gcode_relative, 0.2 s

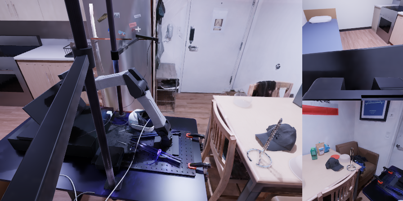R -614 97 336, -94 13 -31, 13 99 0, 12. Camera -4 -630 831, -11 83 -54, 99 13 0

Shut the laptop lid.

G91 G1 X-20.5 Y0.0 Z-16.5 A-0.6 B-2.2 C0.3 S12.8
